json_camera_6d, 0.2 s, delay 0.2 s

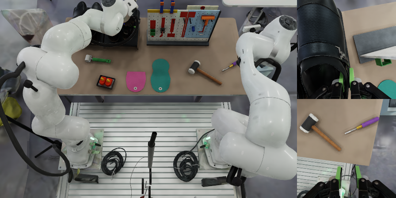R 483 -192 1082, -3 23 97, 98 -16 7, 25. L -90 -436 1270, 25 0 97, 96 10 -25, 7. Camera 1175, 0 -39 -92
{"right": {"position": [0.483, -0.192, 1.082], "rotation": [-0.170, -0.961, 0.217, 0.985, -0.159, 0.067], "gripper": 0.025}, "left": {"position": [-0.090, -0.436, 1.270], "rotation": [0.095, -0.995, -0.023, 0.963, 0.098, -0.249], "gripper": 0.007}}

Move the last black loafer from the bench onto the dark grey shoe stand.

{"right": {"position": [0.483, -0.192, 1.082], "rotation": [-0.170, -0.961, 0.217, 0.985, -0.159, 0.067], "gripper": 0.024}, "left": {"position": [-0.090, -0.435, 1.284], "rotation": [0.094, -0.995, -0.028, 0.964, 0.098, -0.247], "gripper": 0.000}}
